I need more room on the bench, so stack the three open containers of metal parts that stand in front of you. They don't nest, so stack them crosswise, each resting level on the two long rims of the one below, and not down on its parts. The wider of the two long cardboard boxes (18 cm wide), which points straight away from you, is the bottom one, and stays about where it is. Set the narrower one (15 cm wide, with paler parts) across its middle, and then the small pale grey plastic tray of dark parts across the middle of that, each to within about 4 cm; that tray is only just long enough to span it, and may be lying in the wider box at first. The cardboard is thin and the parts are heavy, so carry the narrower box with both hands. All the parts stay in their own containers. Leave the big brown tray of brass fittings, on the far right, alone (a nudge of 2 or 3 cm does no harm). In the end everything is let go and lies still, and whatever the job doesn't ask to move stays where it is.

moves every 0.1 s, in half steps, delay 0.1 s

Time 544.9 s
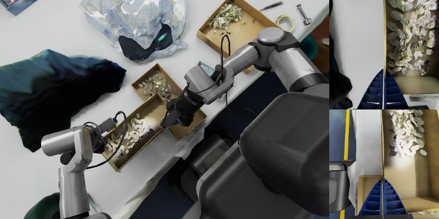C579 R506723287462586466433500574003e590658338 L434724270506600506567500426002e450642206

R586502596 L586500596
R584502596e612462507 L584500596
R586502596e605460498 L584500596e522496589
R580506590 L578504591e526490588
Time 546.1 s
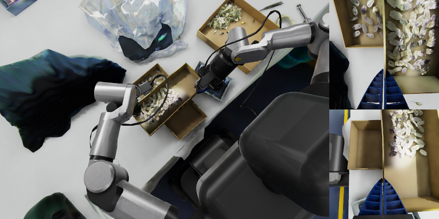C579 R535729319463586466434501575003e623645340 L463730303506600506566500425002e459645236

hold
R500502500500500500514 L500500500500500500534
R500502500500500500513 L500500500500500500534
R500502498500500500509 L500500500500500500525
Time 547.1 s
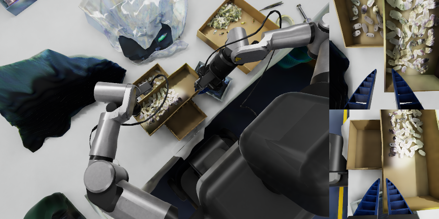C579 R535729319462586466434500575014e624644340 L463730303506600505566500425035e459644236

R523450525502504498500 L494444497
R531438532502506496500 L491428493
R535446544505520489500 L472432479504500496500e475446469
R536458552508532481500 L457444467505500494500e471450452
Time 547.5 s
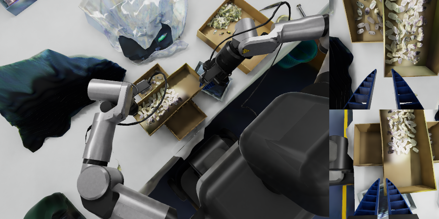C579 R540720324463587468438502578014e627636340 L461719301507600506566499425035e457639233

R534474556509542473500 L437466451504498496500
R532486558510548469500 L440480447504500496500
R530502556506550466500 L440488445505500494500
R530512554502550466500 L443488449505500494500
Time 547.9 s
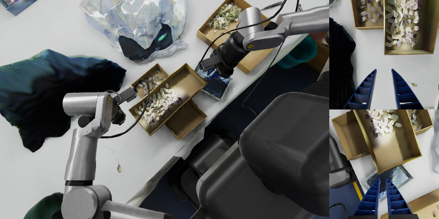C579 R548716336477596485473509596014e626631341 L448712290511599509565500424035e451632222

R528524556498550468500 L454490463504498496500
R530532556494550467500 L467492474e495482475
R530540554490550469500 L487496488e497480492
R528544554487550470500 L493500495
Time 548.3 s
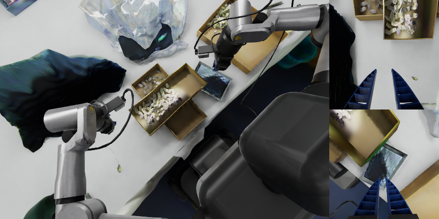C579 R555723347495599486512515598014e618636344 L441710284513599511566500425035e450630215

R529546550483548472500
R529546546483548474500e441520509
R523546531486536480500e451510506
R518546522491522487500
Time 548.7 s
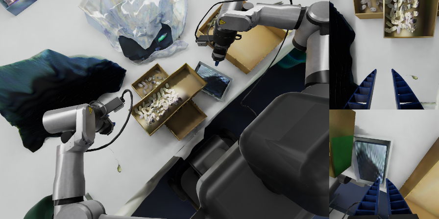C579 R561732356506596474545520587014e609641345 L441710284513599511566500425035e450629215

R508542503494510495500 Le502484504
R505538493 Le502482504
R503522492e496496502 L496498498
R504508496e496490504
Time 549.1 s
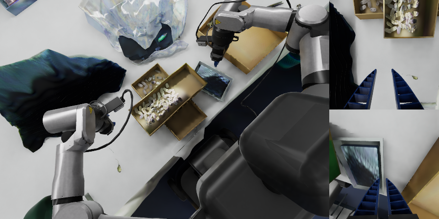C579 R562740355507595471549522584014e605644345 L441710284512599511566500425035e450627216

R503496506
R502498504
hold
hold
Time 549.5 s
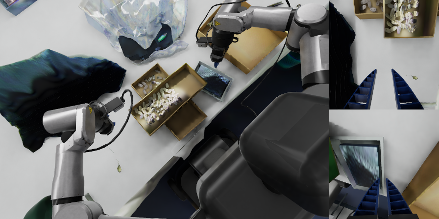C579 R562740355507596472549522585014e605643345 L441710284512599511566500425035e450627216

hold
hold
R502512498
R505526493502500500500
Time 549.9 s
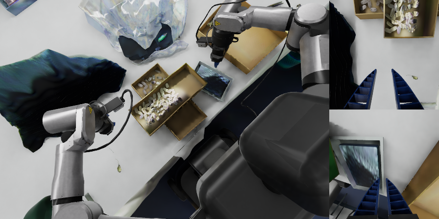C579 R562740356506596472549521585014e605644345 L441710284513599511566500425035e450627216

R506536487
R504538482
R504534486
R505532489e492502501
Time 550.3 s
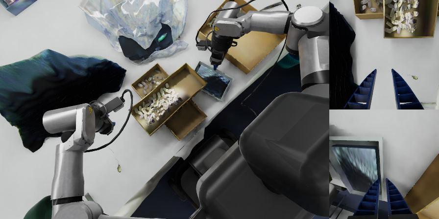C579 R563746354506596473549521585014e604645345 L441710284513599511566500425035e450627216

R503520492e494496501
R502506496
hold
hold
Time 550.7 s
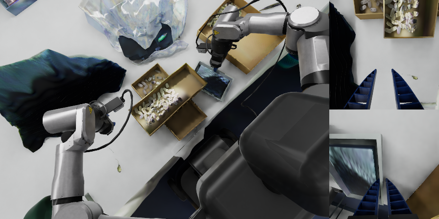C579 R564749353507596473549521585014e604646345 L441710284513599511566500425035e450627216

hold
R498500498500500502486
R498500498500500502486
R502500502500500500492
R502500502500500500492
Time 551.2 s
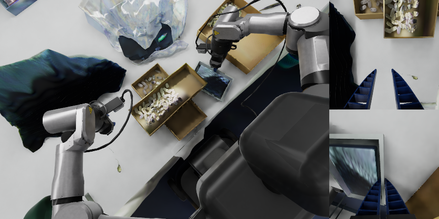C579 R563749352506596472548521585009e604646345 L441710284513599511566500425035e450627216

R502500502500500500492
R506494503500504500492
R510488503500508500492
R522488504500522500492
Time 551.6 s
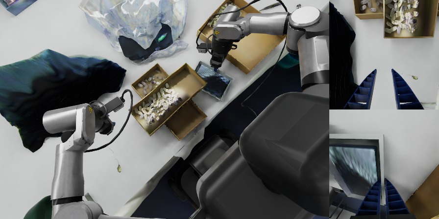C579 R565748353506596473551520584009e606645344 L441710284513599511566500425035e450627216

R528490503498532500492
R538492504498536500492
R536492504500536500492
R522476503500524500492
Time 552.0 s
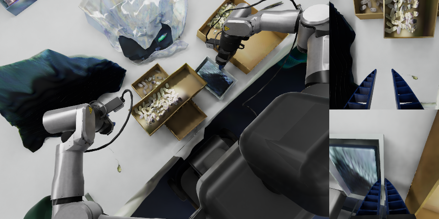C579 R571747354501596472568520571009e612642344 L441710284513599511566500425035e450627216

R510462499498512502492
R496432498498506504492
R498410500
R492396503
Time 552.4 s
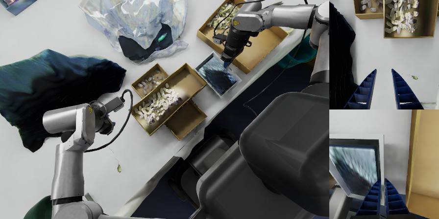C579 R574736354498596471574521564009e619634344 L441710284513599511566500425035e450627216

R490394503
R492414501
R492434501
R494464499
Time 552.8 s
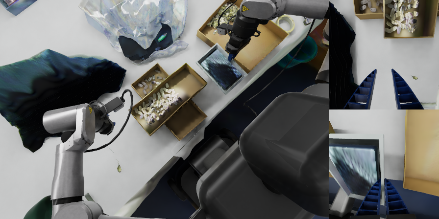C579 R574719354498596471574521564009e622626343 L441710284513599511566500425035e450627216

R492484499
R494494497
R494494497
R494494497
R494494497
R496496500
